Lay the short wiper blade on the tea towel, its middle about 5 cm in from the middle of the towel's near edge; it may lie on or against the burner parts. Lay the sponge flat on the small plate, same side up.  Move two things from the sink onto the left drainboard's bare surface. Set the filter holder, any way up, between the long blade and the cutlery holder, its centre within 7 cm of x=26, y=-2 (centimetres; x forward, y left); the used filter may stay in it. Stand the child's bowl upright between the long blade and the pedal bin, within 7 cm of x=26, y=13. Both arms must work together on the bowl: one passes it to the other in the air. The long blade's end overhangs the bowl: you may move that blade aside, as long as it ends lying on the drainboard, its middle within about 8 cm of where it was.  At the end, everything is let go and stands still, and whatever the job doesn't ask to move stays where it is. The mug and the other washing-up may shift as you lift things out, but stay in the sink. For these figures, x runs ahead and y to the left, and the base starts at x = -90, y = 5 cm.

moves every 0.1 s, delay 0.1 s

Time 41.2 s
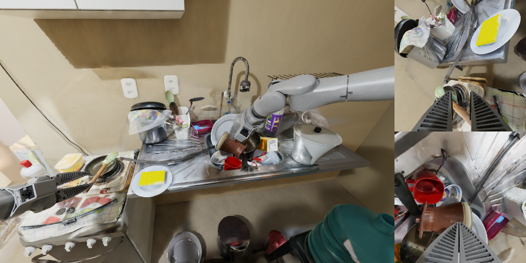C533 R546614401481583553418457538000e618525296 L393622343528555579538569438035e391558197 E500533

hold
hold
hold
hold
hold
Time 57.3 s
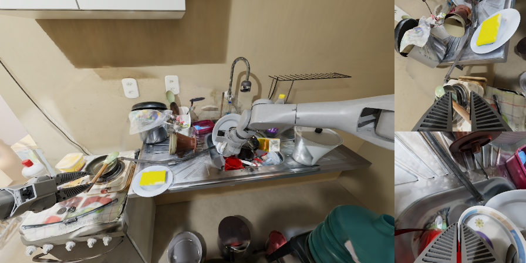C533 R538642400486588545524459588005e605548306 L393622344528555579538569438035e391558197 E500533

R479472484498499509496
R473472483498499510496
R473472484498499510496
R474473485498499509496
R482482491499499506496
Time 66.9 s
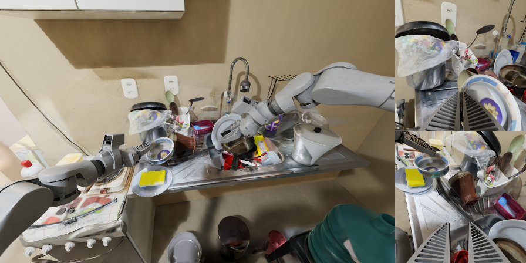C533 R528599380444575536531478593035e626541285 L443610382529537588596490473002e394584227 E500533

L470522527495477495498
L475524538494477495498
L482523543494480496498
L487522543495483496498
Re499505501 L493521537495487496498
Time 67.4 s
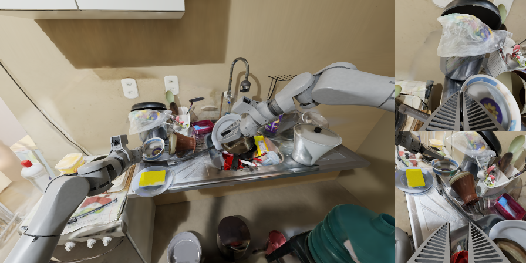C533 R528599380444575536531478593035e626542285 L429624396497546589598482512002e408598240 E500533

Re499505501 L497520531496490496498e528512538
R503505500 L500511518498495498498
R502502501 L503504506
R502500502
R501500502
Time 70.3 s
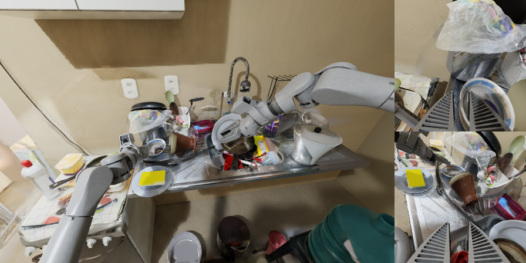C533 R527599380444574536531478593035e626543285 L427628402488548587595480524028e416603249 E500533

L505484477501500500500
L505483477502500500500
L503492485
L502500493
L501503498
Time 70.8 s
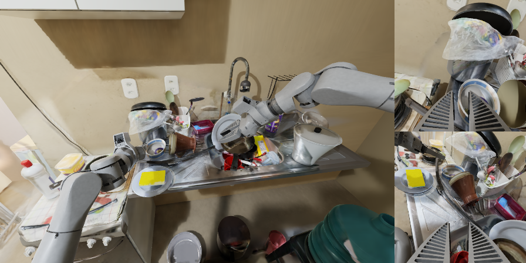C533 R527599380444574536531478593035e626543285 L429620394488546588595480524028e417604242 E500533

L501503499
L501503499
L501503499
L501502499
hold
hold
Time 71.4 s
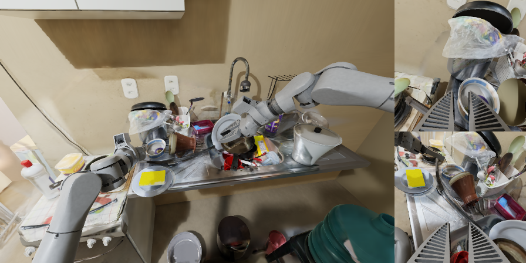C533 R527599380444574536531478593035e626543285 L429621393488547588595480524028e417604242 E500533

hold
hold
hold
hold
hold
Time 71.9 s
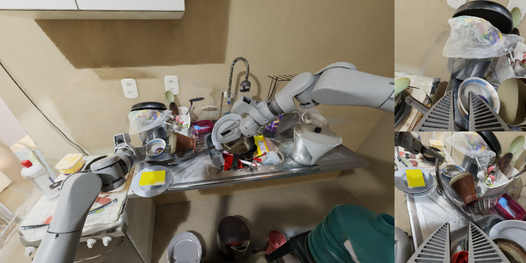C533 R527599380444574536531478593035e626543285 L429621393488547587595480524028e417604241 E500533

hold
hold
hold
hold
hold
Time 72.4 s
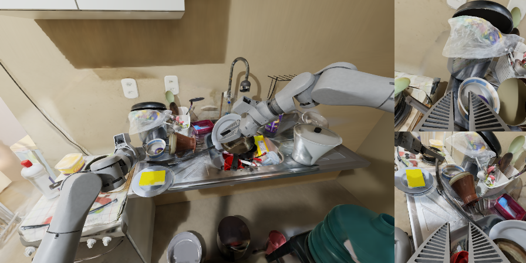C533 R527599380444574536531478593035e626543285 L429621393488547587595480524028e417604241 E500533

hold
hold
hold
hold
hold
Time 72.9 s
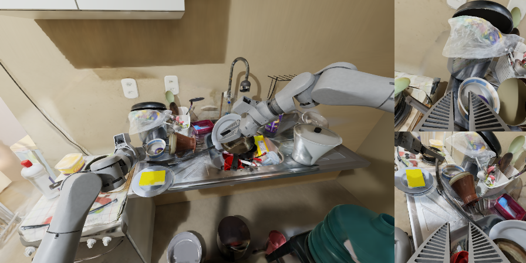C533 R527599380444574536531478593035e626543285 L429621393488547587595480524028e417604241 E500533

done
